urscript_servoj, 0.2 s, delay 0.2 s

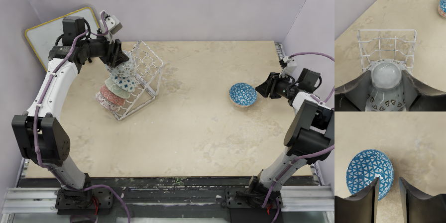R joints -27 102 60 -1 -46 -14, 427 -386 100, 77 41 -49, 29 -91 -31, 31. L joints -4 97 93 -30 42 24, 451 168 281, 55 -72 -43, -79 -61 1, 49. Camera -165 15 963, 48 -1 -87, 0 -100 1
servoj([-0.4721, 1.7867, 1.0448, -0.0193, -0.7980, -0.2370]) # right
rq_move(163) # right
servoj([-0.0776, 1.6895, 1.6205, -0.5218, 0.7368, 0.4230]) # left
rq_move(112) # left

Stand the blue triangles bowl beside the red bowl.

servoj([-0.4142, 1.9112, 0.9659, 0.2575, -0.7514, -0.1674]) # right
rq_move(162) # right
servoj([-0.0766, 1.6626, 1.4824, -0.3744, 0.7301, 0.4224]) # left
rq_move(236) # left
